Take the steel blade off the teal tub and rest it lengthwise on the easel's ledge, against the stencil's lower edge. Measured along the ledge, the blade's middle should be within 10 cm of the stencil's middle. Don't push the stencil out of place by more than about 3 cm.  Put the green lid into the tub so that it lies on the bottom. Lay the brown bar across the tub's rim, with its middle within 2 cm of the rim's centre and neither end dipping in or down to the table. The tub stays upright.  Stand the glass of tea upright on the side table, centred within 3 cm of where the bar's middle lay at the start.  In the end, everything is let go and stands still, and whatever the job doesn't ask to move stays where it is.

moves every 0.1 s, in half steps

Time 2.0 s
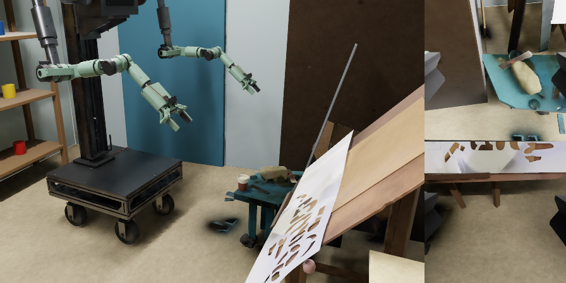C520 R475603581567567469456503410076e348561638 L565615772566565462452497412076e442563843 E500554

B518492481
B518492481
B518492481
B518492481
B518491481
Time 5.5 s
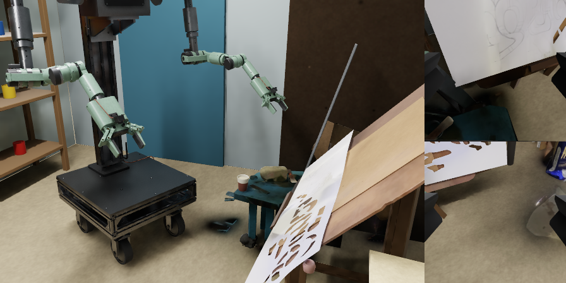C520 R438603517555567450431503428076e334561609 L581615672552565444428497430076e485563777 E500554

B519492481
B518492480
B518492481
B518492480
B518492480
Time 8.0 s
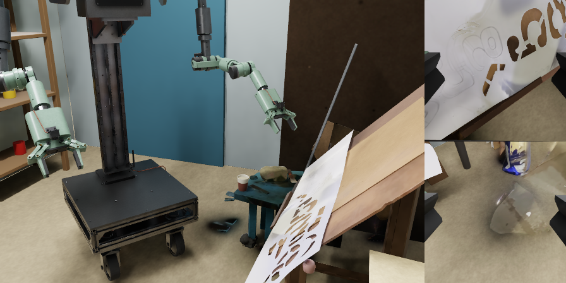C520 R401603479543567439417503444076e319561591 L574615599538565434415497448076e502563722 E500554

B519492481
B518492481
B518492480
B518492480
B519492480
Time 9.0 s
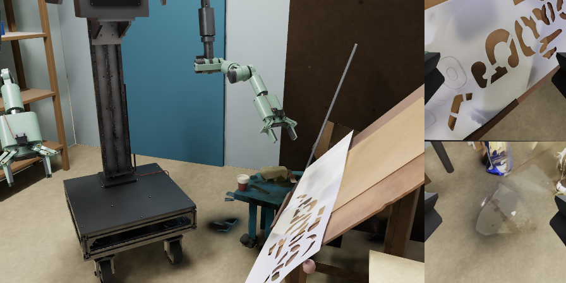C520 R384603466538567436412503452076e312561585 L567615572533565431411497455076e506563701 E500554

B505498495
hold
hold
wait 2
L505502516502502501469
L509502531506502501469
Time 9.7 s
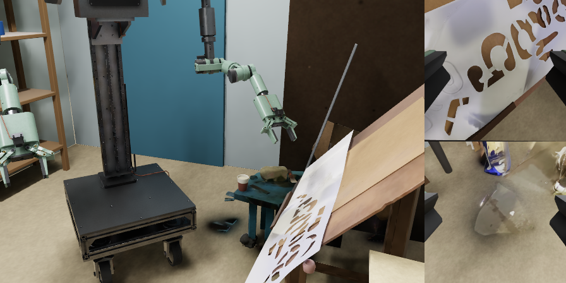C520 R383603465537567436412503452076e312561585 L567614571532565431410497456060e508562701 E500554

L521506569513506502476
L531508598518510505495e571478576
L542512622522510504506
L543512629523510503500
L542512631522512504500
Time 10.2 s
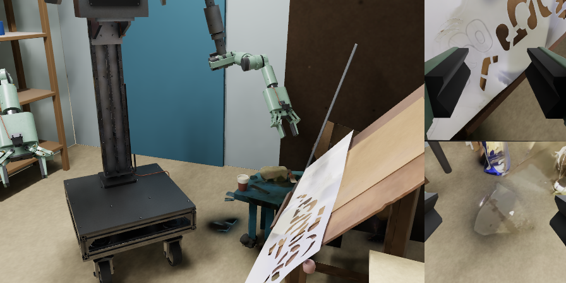C520 R382603465537567436412503452076e311561585 L575616598523577441407501464044e524555719 E500554

L542510631524512505500
L543510633524510505500
L543510633522510504500
L542510631522512504500
L542510631525512504500
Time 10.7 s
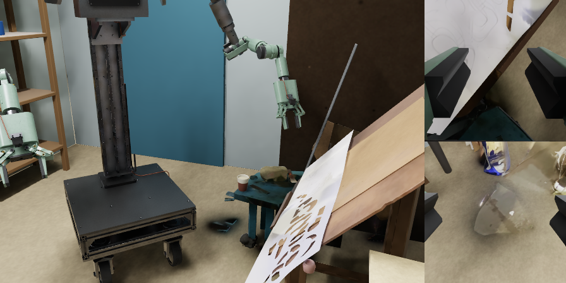C520 R382603465537567436412503452076e311561585 L585619632514589456403503476044e541540739 E500554

L542510631525510504500
L541508632524510505500
L543508633524510505500
L544508631522512504500
L542508631522512504500
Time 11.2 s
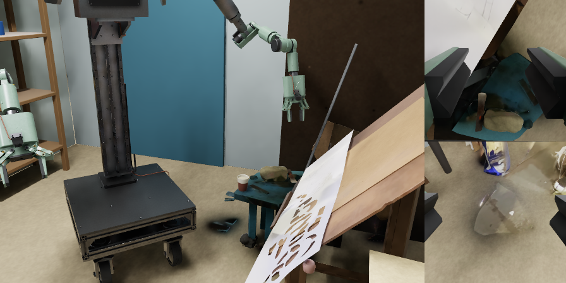C520 R382603465537567436412503452076e311561585 L596621666506597476401504488044e551523751 E500554

L542508631524510505500
L540510630524510505500
L542510631522510504500
L537532619522510504500
L534554606521508504500
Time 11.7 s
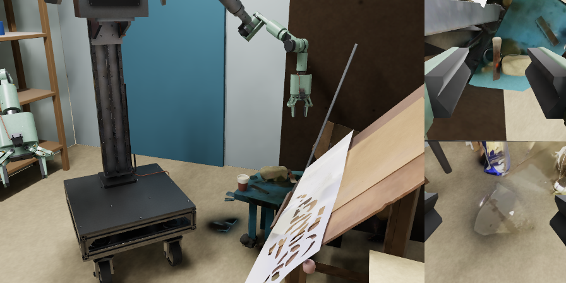C520 R382603465537567436412503452076e311561585 L607627700501600497400501499044e557513754 E500554

L520568559510504503500
L509576522
L501558503
L498536499
L499516497
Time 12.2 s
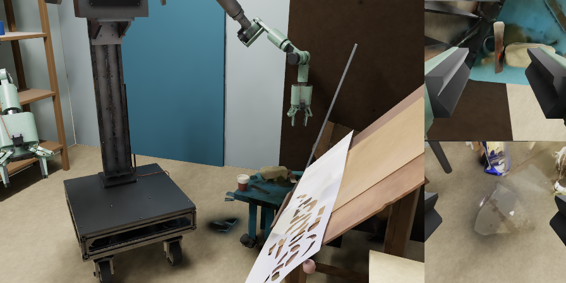C520 R383603465537567436412503452076e312561585 L609640706500600500400500499044e556520750 E500554

L499504497
hold
hold
R500514500e500514500 L500514500e500514500
R500528500e500528500 L500528500e500528500
R502538501e499534502 L500538500e499536497
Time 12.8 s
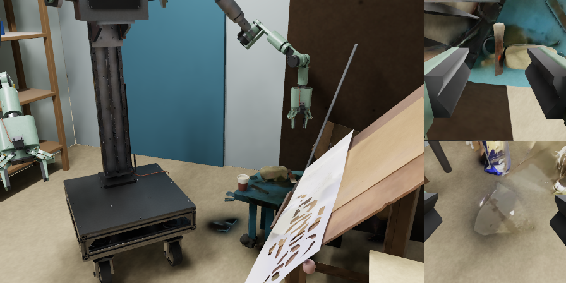C520 R383606465537567436412503452076e312565585 L609644706500600500400500499044e556523749 E500554

R502534501e500534500 L500536500e501536498
R500536500e500538500 L500536500e500536500
R500538500e500538500 L500536500e500536500
R500538500e500536500 L500536500e500536500
R500536500e500536500 L500538500e500538500
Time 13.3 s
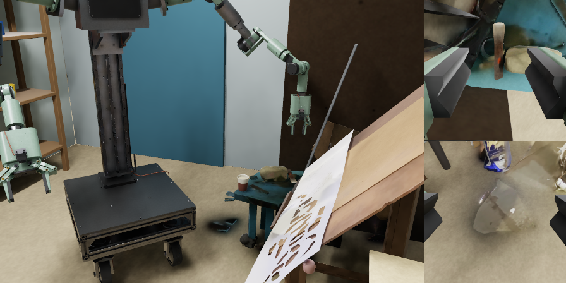C520 R383615466537567436412503452076e312573585 L609653706500600500400500499044e556532749 E500554

R500536500e500536500 L500536500e500538500
R500536500e500536500 L500536500e500536500
R500536500e500536500 L500536500e500536500
R500538500e500538500 L500536500e500536500
R500536500e500536500 L500536500e500536500
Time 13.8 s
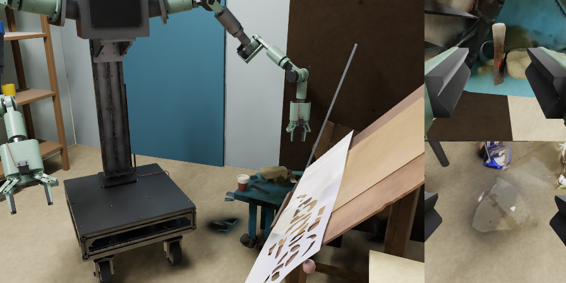C520 R383624466537567436412503452076e312582585 L609661706500600500400500499044e556540749 E500554

R500536500e500536500 L500538500e501536498
R500536500e500536500 L500536500e501536498
R500538500e500538500 L500536500e500538500
R500538500e500538500 L500536500e500538500
R500536500e500536500 L500536500e501536498
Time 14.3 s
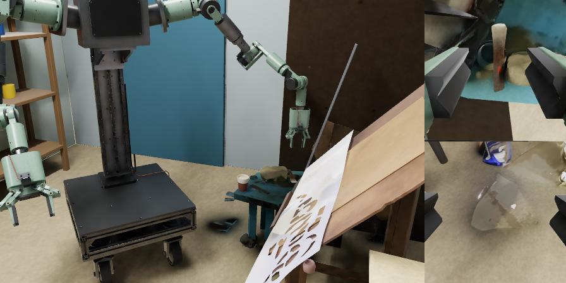C520 R383633466537567436412503452076e312591585 L609670706500600500400500499044e556549749 E500554

R500536500e500536500 L500536500e501536498
R500536500e500538500 L500536500e501536498
R500536500e500538500 L500538500e501538498
R500536500e500538500 L500538500e501538498
R500536500e500536500 L501536498e501536498
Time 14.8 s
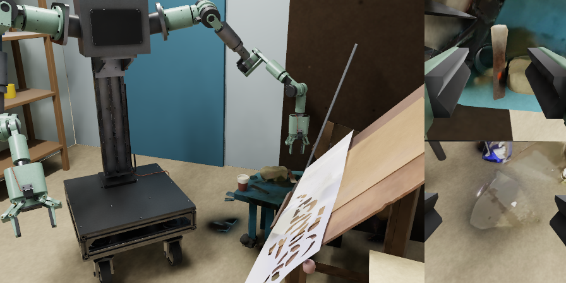C520 R383642466537567436412503452076e312599585 L609679706500600500400500499044e556558749 E500554

R500538500e500536500 L500536500e501536498
R500538500e500536500 L500536500e500536500
R500536500e500538500 L500536500e500538500
R500536500e500538500 L500536500e500538500
R500536500e500536500 L500536500e500536500
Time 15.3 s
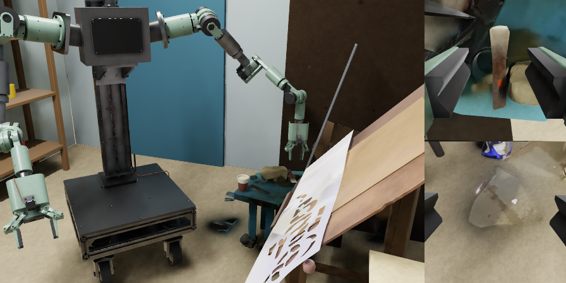C520 R383650466537567436412503452076e312608585 L609688706500600500400500499044e556567749 E500554

R500536500e500536500 L502536501e501536498
R498536499e500536500 L502536501e501536498
R500536500e500538500 L500536500e500536500
R500536500e500538500 L500536500e500536500
R500526500e500526500 L500526500e500526500
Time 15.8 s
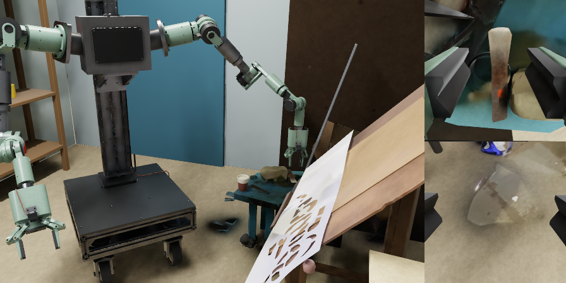C520 R383659466537567436412503452076e312616585 L609696706500600500400500499044e556575749 E500554

R500512500e500512500 L500512500e500512500
R500506500e500508500 L500506500e500506500
R500506500e500510500 L500506500e502508501
R500506500e501512498 L500506500e502508501
R500506500e500510500 L500508500e502508501
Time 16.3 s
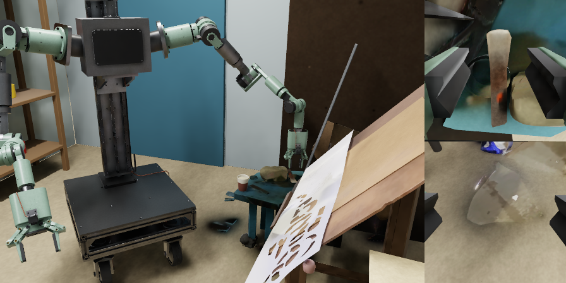C520 R383661466537567436412503452076e312618585 L609698705500600499400500500044e556577749 E500554

R500506500e500506500 L500506500e501506498
R500506500e500508500 L500506500e502506501
R498506499e501510498 L500506500e502508501
R500506500e501512498 L501506498e501508503
R501508498e501510498 L502506501e502508501
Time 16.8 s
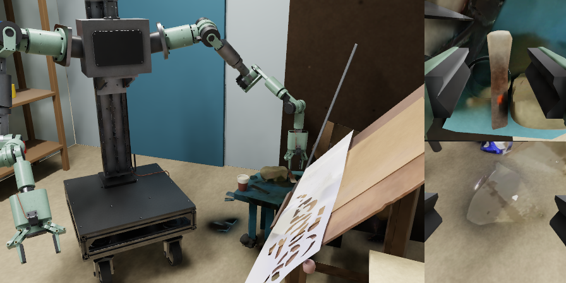C520 R383662465537567436412503452076e312619585 L609699705500600499400500500044e556578749 E500554

R500506500e500508500 L500504500e502506501
R500506500e500510500 L500506500e502508501
R500506500e499512497 L500506500e502508501
R500508500e498510499 L502508501e502508501
R500506500e500508500 L500506500e500506500
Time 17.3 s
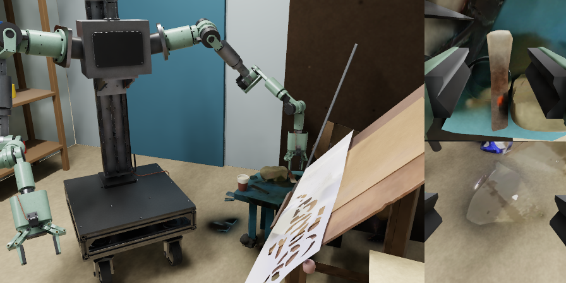C520 R383663465537567436412503452076e312620585 L609700706500600499400500500044e556579749 E500554

R500506500e500510500 L500506500e502508501
R500504500e501512498 L500506500e501508503
R500506500e500510500 L500508500e502508501
R500504500e500504500 Le500504500
Re501504498 Le502502501
Re501504498 Le502502501
Re501504498 Le502502501
Re501504498 Le502502501
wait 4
L499516502
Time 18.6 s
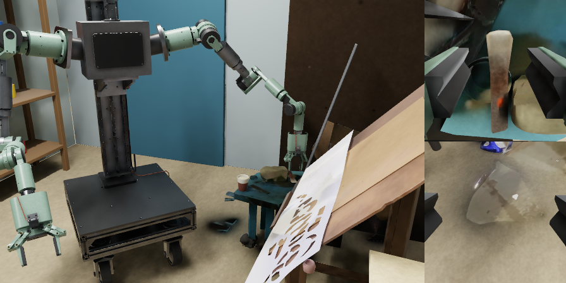C520 R383664465537567436412503452076e312621585 L609702706500600500400500500044e556581748 E500554

L498530504
L496552503
L495570502
L495558497
L498542495
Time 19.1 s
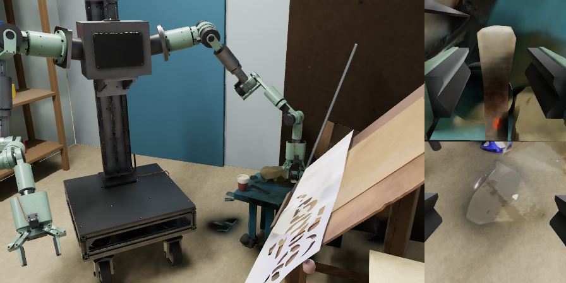C520 R383664465537567436412503452076e312621585 L609715707500600500400500499044e554587743 E500554

L501530498
L501522498
L501512498
L499504497
hold
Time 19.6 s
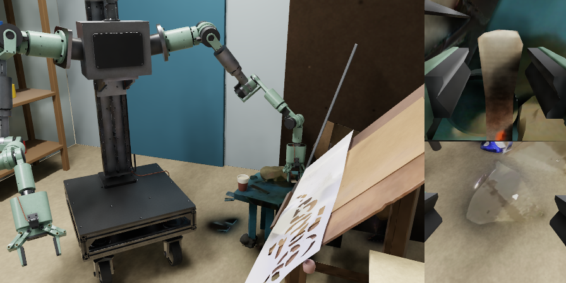C520 R383664465537567436412503452076e312621585 L609718707500600500400500499044e554590740 E500554

hold
L500504500503500499460
L500506500503500499460
L500504500500500500466
L500502500500500500468
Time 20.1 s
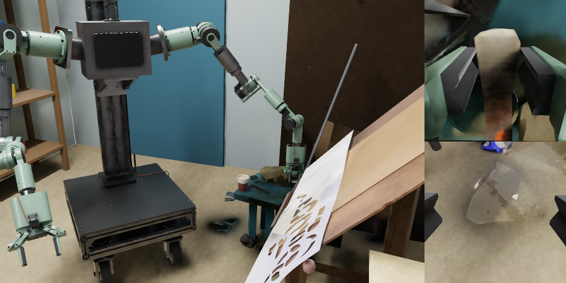C520 R383664465537567436412503452076e312621585 L609719707501600501400501499032e554589740 E500554

L500486500500502500468
L500470500500500500468
L497442496
L494420490
L478418469499504493490
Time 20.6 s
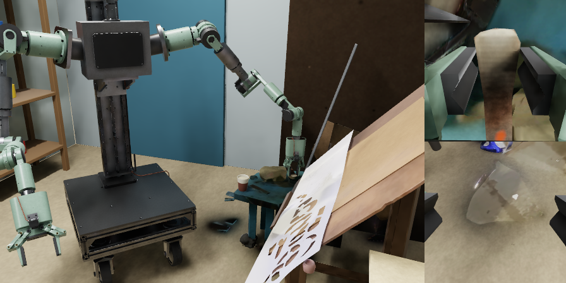C520 R383664465537567436412503452076e312621585 L607706702501600499400501499032e554584747 E500554

L466422447497504487490
L451438424496506485490
L441452408496506482490
L434460395494508481490
L436464392494508481490
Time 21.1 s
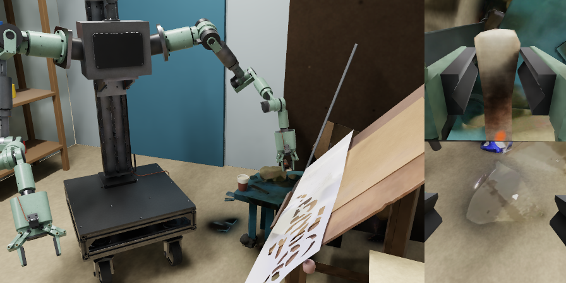C520 R383664465537567436412503452076e312621585 L593690680516599494401516503032e549584752 E500554

L441470390495506479490
L447470379493506479490
L456474373492506480490
L463478369494506481490
L468482368494506481490
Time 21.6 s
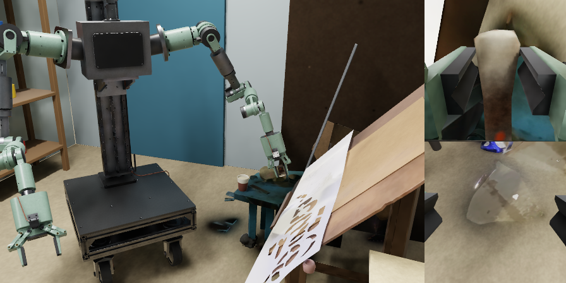C520 R383664465537567436412503452076e312621585 L581684649533594488406534507032e543600736 E500554

L473484363492506480490
L475484362492506480490
L475484362492506480490
L477484363492506480490
L475482362492506480490
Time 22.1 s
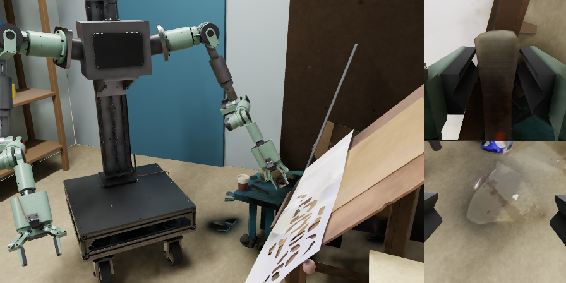C520 R383664465537567436412503452076e312621585 L575680615548585481414551509032e538611708 E500554

L475482362492504480490
L475482362492504480490
L475480362492506480490
L474480361492506480490
L474482364492506480490
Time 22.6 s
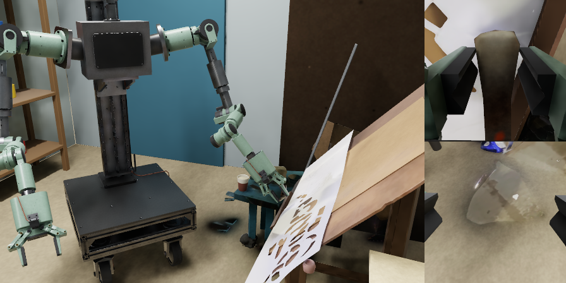C520 R383664465537567436412503452076e312621585 L569677581562574475425565509032e529614680 E500554

L475484367492506480490
L483500391494506486490
L490514412495504488490
L499520453496502494490
L503520481
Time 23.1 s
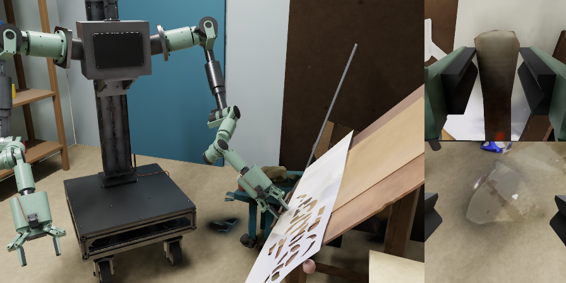C520 R382664465537567436412503452076e311621585 L566680559567567469432572509032e522611661 E500554

L504512496
hold
hold
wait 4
L504506497
L508512493503500499490
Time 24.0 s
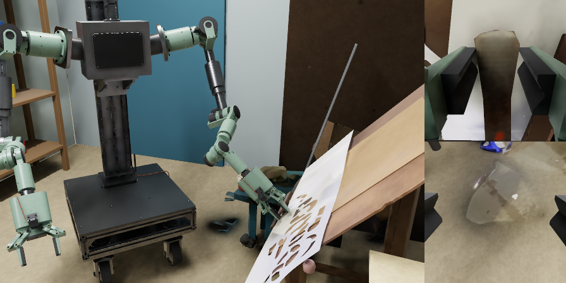C520 R382664465537567436412503452076e311621585 L567682559568567469432573509032e522611660 E500554

L506512496
L499512497
L498508499
hold
hold
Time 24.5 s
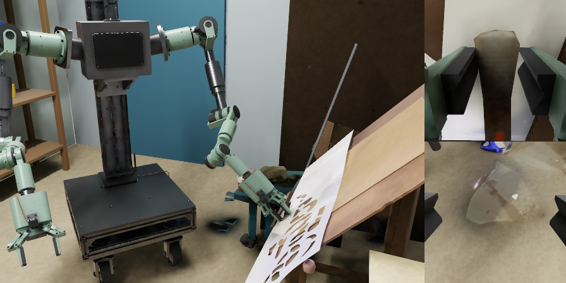C520 R382664465537567436412503452076e311621585 L568683559568567470433573510032e521611659 E500554

hold
L499502502500498500514
L499502502500498500508
L500500500500500500507
hold
hold
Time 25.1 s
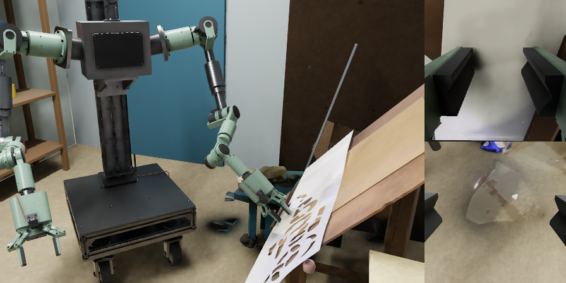C520 R382664465537567436412503452076e311621585 L568683558568567470432573509038e521611659 E500554

hold
hold
L494494504
L486486506
L478474527
L474468547
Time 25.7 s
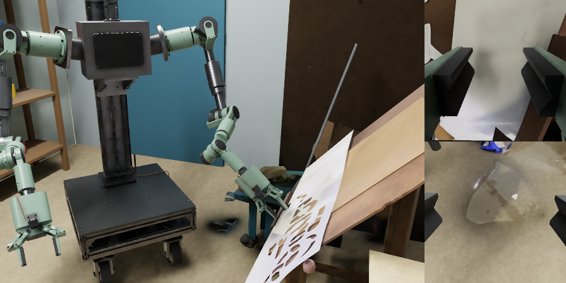C520 R382664465537567436412503452076e311621585 L563678561568567469432573509038e521612663 E500554

L481488587498488508500
L491506616496476516500
L496518630496474521500
L497522631496474521500
L498524633497474519500
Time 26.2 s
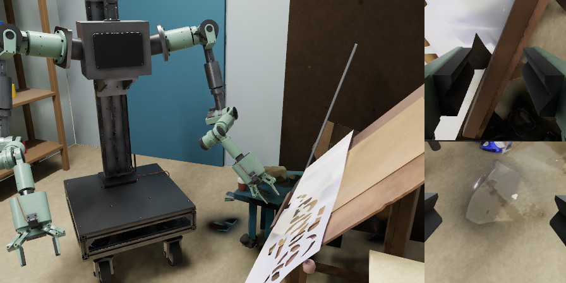C520 R382664465537567436412503452076e311621585 L560680590562576479422562492038e521618684 E500554

L498524631497474519500
L498524631497474519500
L498522631497474519500
L497522632497474519500
L495524631497474519500
